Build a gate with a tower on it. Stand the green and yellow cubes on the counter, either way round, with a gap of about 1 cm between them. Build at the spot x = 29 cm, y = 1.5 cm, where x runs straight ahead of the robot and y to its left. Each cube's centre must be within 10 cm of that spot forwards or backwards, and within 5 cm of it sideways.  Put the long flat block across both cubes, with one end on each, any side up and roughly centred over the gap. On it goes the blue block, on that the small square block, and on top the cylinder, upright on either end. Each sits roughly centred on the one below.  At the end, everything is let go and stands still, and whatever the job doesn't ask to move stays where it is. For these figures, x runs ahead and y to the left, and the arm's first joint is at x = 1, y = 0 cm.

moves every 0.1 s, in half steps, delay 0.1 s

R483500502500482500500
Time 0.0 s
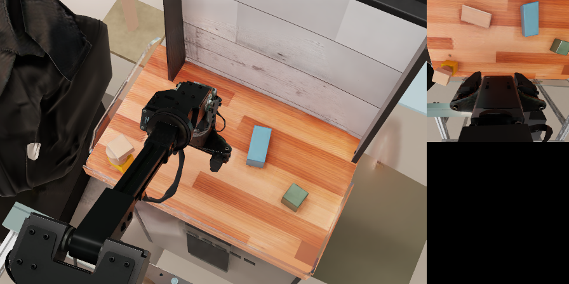C568 R495696322500600496408501539056

R471500510502462498500
R445502517502434498500
R426500520504414499500
R410500525504402501500
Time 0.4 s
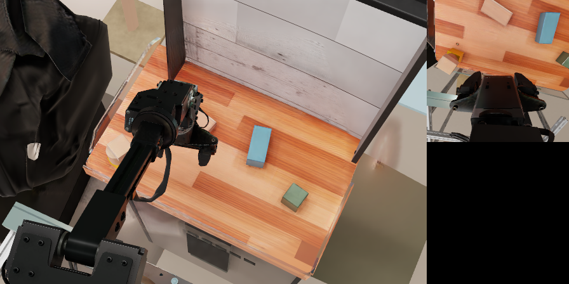C568 R484696324500600497400500493056

R405500530506398501500
R414506528506410501500
R425512522504424501500
R452518512502452500500
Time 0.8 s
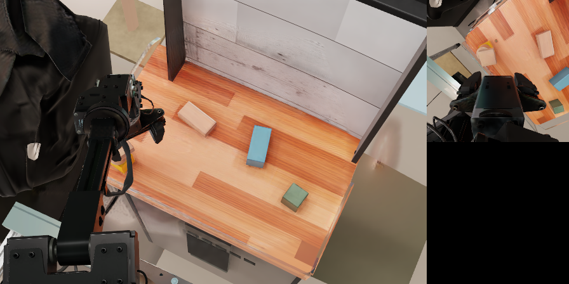C568 R470696327500600500418500442056

R477526503498478500500
R491520502498490500500
R495510503500494500500
R497504503
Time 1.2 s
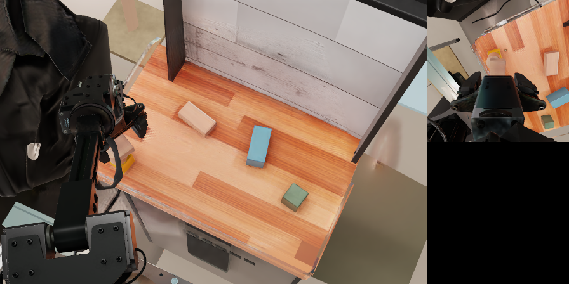C568 R468699328500600500424500436056

R497504505
R497502505
R497502505
R497502503
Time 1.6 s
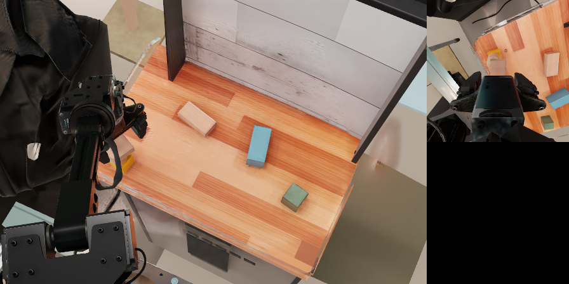C568 R467699328500600500424500435056

hold
hold
hold
R500510500
R500518500
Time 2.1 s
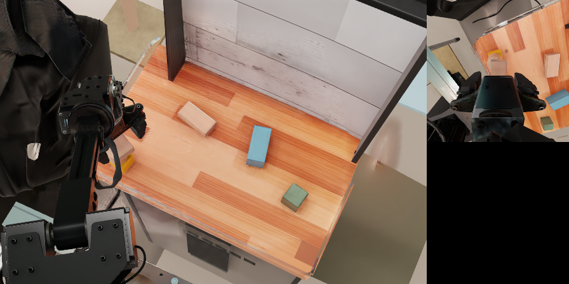C568 R467700329500600501425501434056

R498524500
R498528498
R499524496498500500484
R501518496498500500485
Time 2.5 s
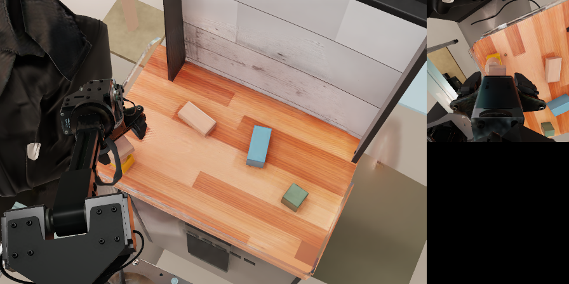C568 R467704329500600501425501434050

R500508498498500500467
R500502498498500500474
R501500496498500500485
R501500496498500500488
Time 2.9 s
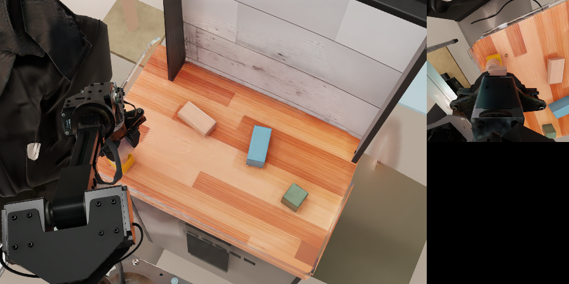C568 R467705329500600501425501434029

R505484505500516500489
R511466515503534503489
R518462520502556502490
R523460528502572500490
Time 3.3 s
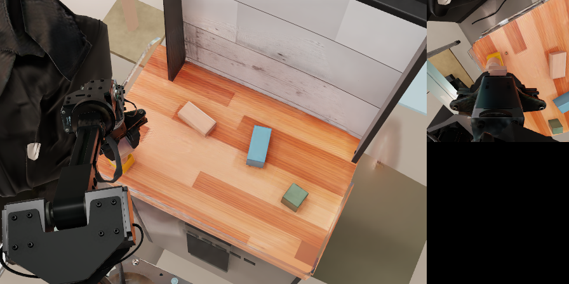C568 R468702330500600499413499450029

R526478530500582500490
R528496531500584500490
R528516529500576500490
R525532526500566500490
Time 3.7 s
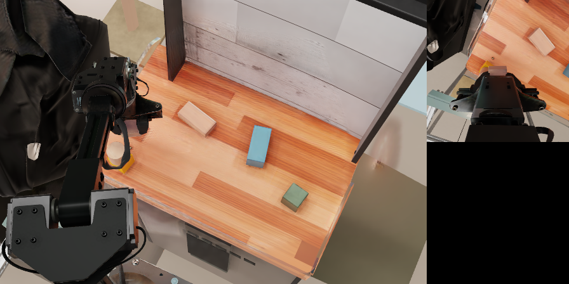C568 R472701336499600500401499511029

R517548516500546500490
R512560503498524500490
R507562495496512499490
R506560493496508499490
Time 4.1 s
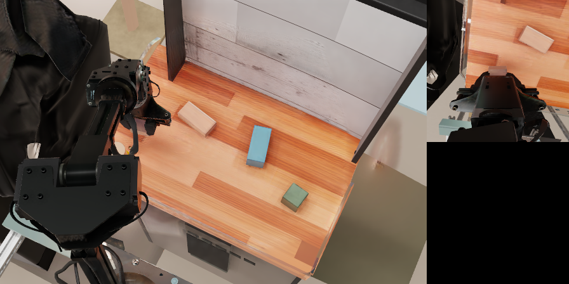C568 R474712338500600502403499526029

R505544495498506500490
R505532495
R505516497
R505506497
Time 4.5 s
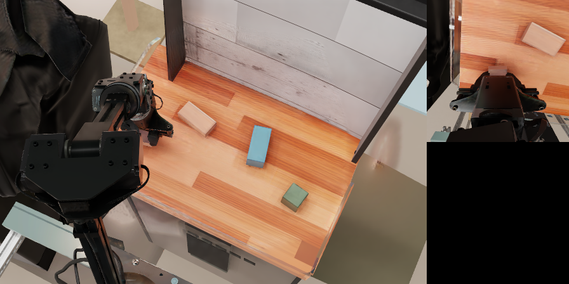C568 R474717338500600501404500527029

R504500499
R504500499
R504500499
hold
hold
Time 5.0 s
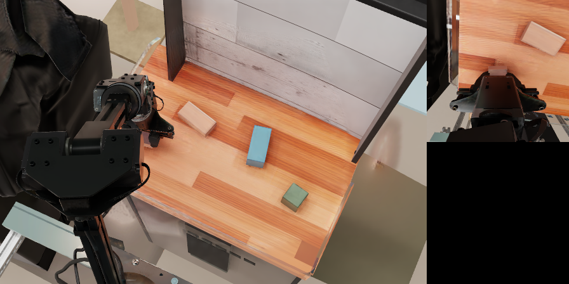C568 R474717338500600501404500527029

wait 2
R500504500
R500510500
R500514498
R501516496
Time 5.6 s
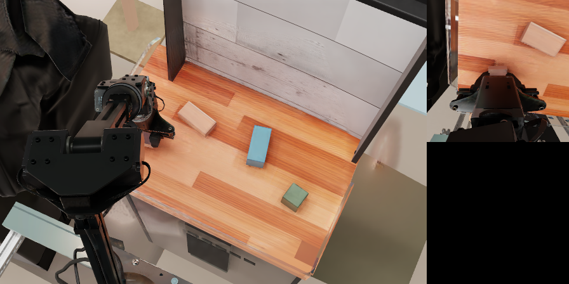C568 R474718338500600501404500528029

R500512498
R500508500
R500504500
hold
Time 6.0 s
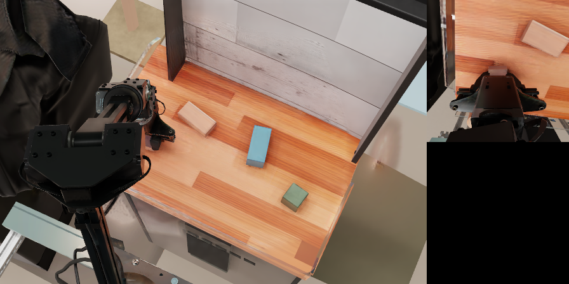C568 R474720338500600501404500528029

R500500500500500500515
R500500500500500500515
R500502500500500500511
hold
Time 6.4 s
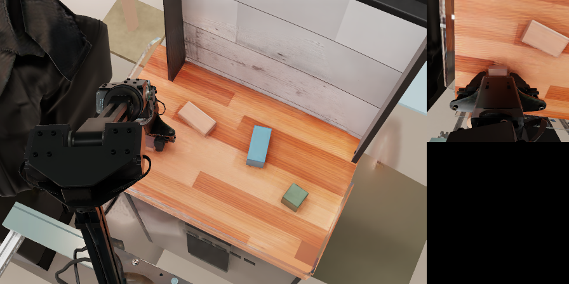C568 R474720338500600501404500528042

R501478504
R502456509502498498500
R496430507504496499500
R492412507504494499500
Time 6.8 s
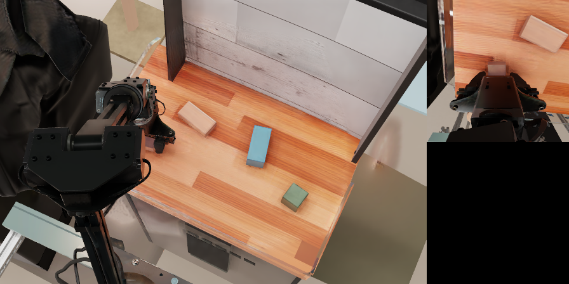C568 R474715336499600498404500528042

R478420487502486498507
R468430470502476498507
R455460461502468498507
R450484458504466499500
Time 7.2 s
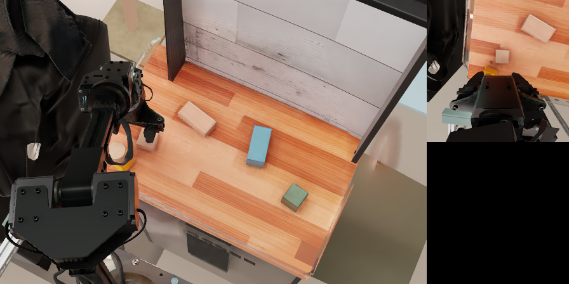C568 R468702331499600499401499516050

R464508467500474498500
R480518481500482498500
R492514492500490498500
R497504497500494498500
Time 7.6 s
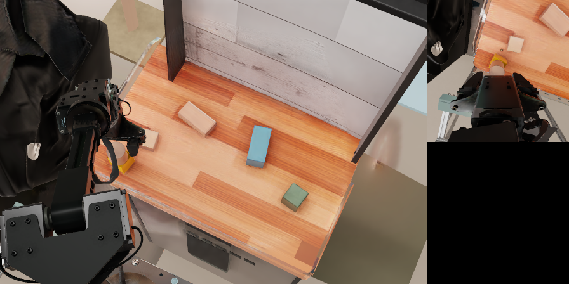C568 R464704328499600500400499508051

hold
hold
R496508499500496500500
R496518499498500502500
R497526497498498502500
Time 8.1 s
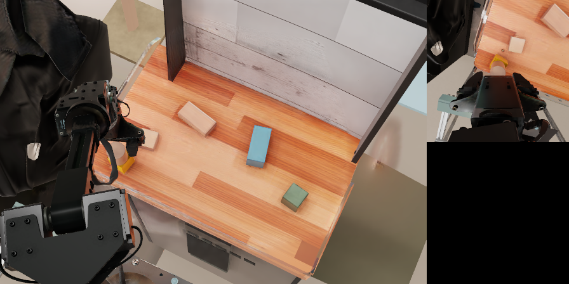C568 R464705329499600501400499507051

R498532498
R498530498
R498526498
R499518496498498500489
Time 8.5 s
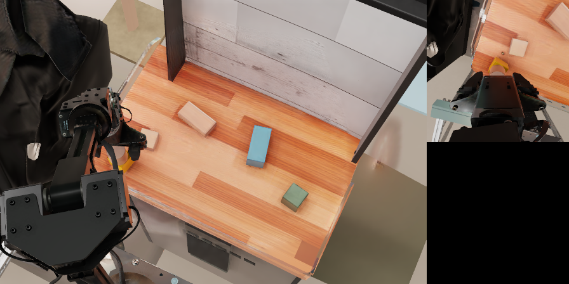C568 R464710329499600501400499506051

R499514496498498500489
R497506497498498502470
R496502499500498502475
R498500498500498500486
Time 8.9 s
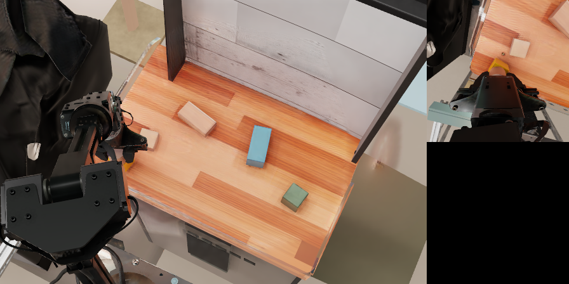C568 R464712328499600500400499506029

R498500500500500500489
R503484503500500500489
R511468507502500498489
R532464495
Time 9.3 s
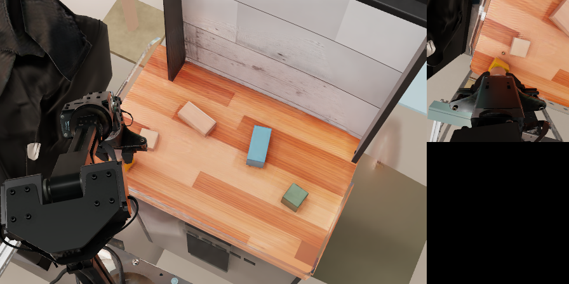C568 R465710327499600498400499505029

R549466484500500498490
R564494479
R570524479
R562540481
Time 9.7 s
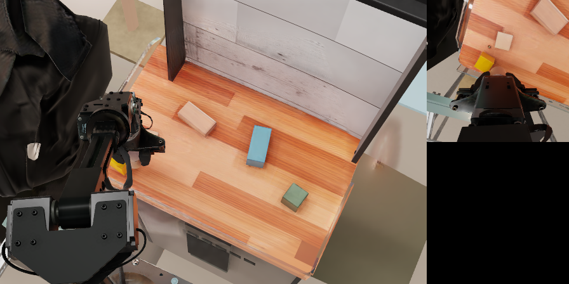C568 R475709325499600500400499504029

R549544484
R525540489
R508532493498504502490
R500516498
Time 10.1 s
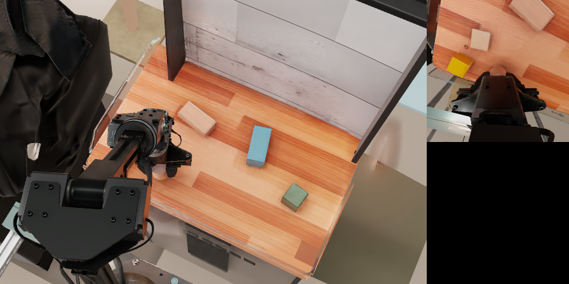C568 R481716324500600501400500505028

R501506496
R502500498
hold
R502504500
R500508500
R500512500
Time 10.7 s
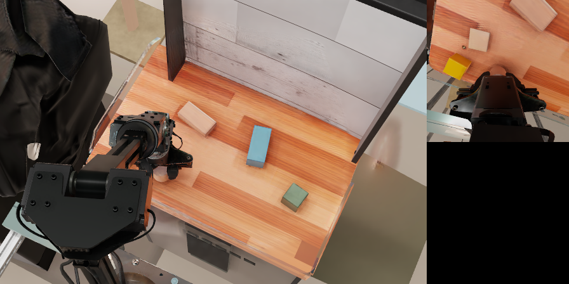C568 R481717324500600500400500505028

R500514498500502500490
R500512498
R500508498
R500504498
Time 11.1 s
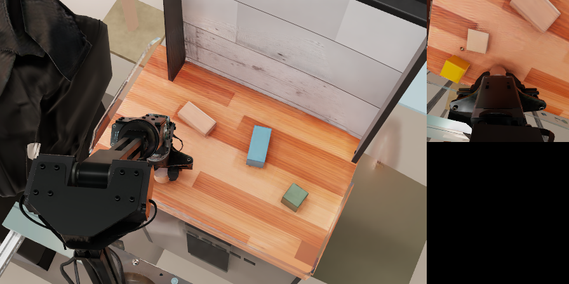C568 R481719324500600501400500506028

hold
R500502500498502500515
R500500500498502500515
R500500500500500500511
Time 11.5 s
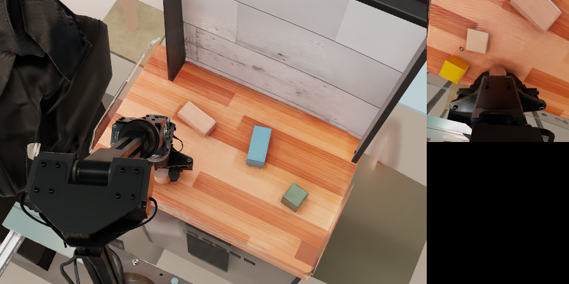C568 R481719323500600500400500506041

hold
R502482502500500500500
R503464507502498498500
R503450507
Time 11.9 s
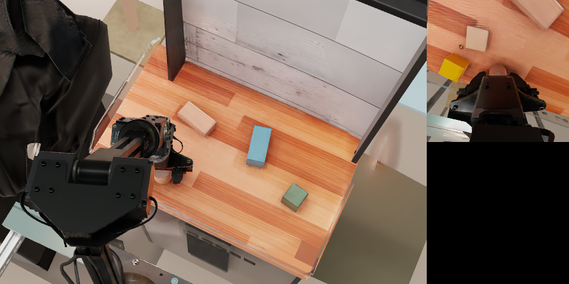C568 R481718322499600497400500506042

R503438507504502499500
R490452510504510499500
R477468513504518499500
R456488515500534498510
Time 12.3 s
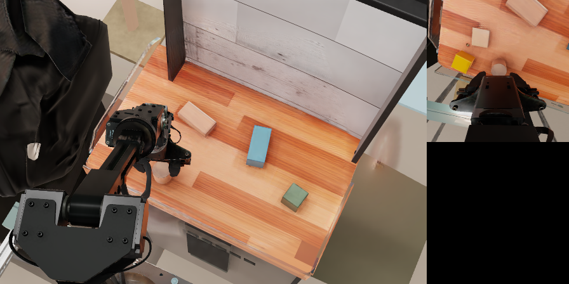C568 R479709323499600499401499515042

R438498519500548498510
R432504520500546498506
R434504522502544498500
R457512509500526498500
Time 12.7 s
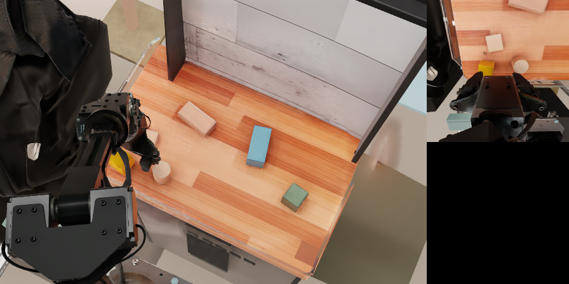C568 R466709327499600501416499554051

R478520499498508498500
R493514496
R498504500
R498500500
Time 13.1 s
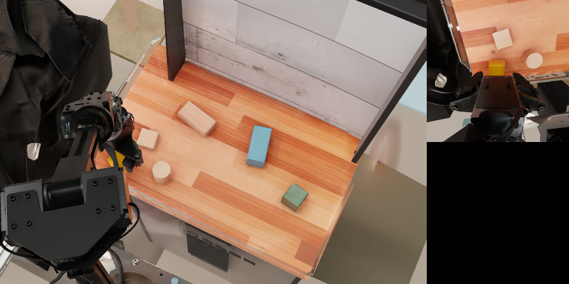C568 R465711328499600500417499556051

hold
R496510499
R492518500500498502500
R495528497
R499532496
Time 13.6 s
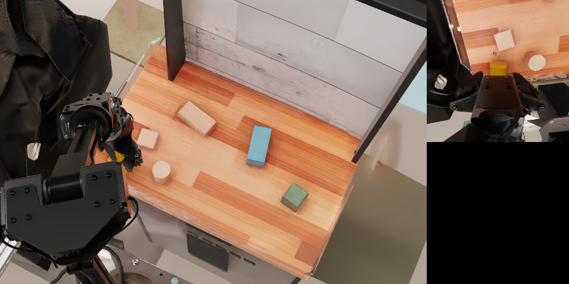C568 R464713328500600501417499556051

R499530496
R499528496
R499520496498498502489
R499514496498498502489
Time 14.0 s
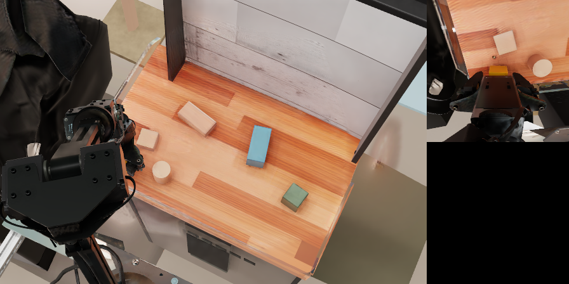C568 R464719328500600500417499555047

R499508496500500500470
R498502498500500500476
R498500498498500500486
R498500498498500500488
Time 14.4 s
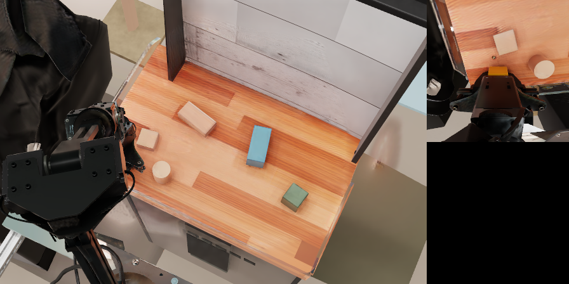C568 R464719328499600501417499555029

R503482503502500500488
R508466510502500498488
R525452508
R541440507504498501490
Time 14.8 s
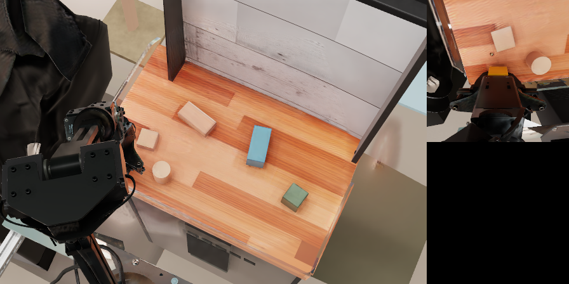C568 R467714327499600497416501555029

R572448508504494499490
R591462506502494498490
R608482503500496500490
R615494501500496500490
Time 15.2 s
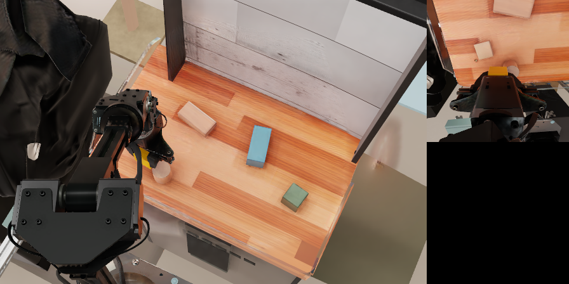C568 R484708328499600500412499547029

R610508502500496498490
R604516503500496498490
R580530499498496498490
R562538499
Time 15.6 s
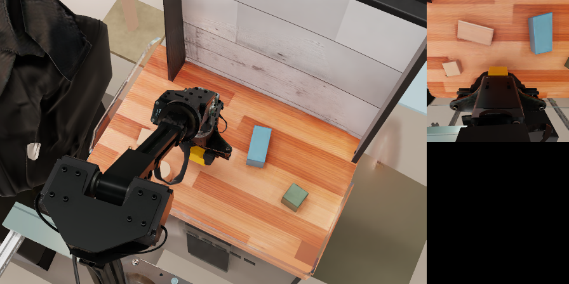C568 R500711329500600500410500544029

R530536496498500502490
R508530493
R501516496
R500506498
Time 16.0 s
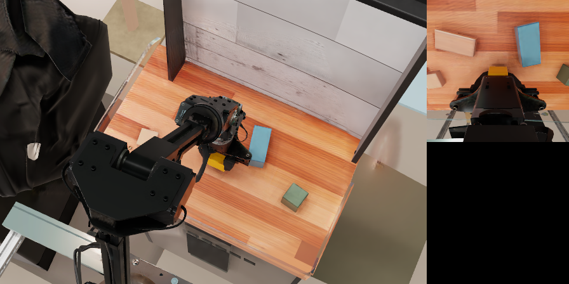C568 R504716328500600500410500543029

hold
hold
R502504498
R502510498
R500512498
